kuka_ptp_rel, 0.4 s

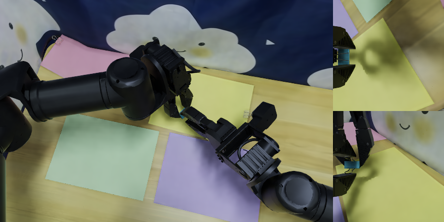R joints -44 -54 83 -132 -137 -29 -33, 385 10 73, 44 62 -65, -38 -53 -76, 33. L joints -63 35 -76 -109 170 -35 83, 406 36 63, -17 -24 -96, 81 -58 0, 30. Camera 174 33 793, 29 6 -96, 19 -98 0

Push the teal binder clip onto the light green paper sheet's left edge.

R: PTP_REL {A1 -0.11, A2 -0.09, A3 0.04, A4 0.02, A5 -0.08, A6 0.25, A7 0.15}
R: GRIP(18.9)
L: PTP_REL {A1 0.24, A2 0.01, A3 0.18, A4 0.11, A5 -0.40, A6 -0.01, A7 0.22}
L: GRIP(28.6)
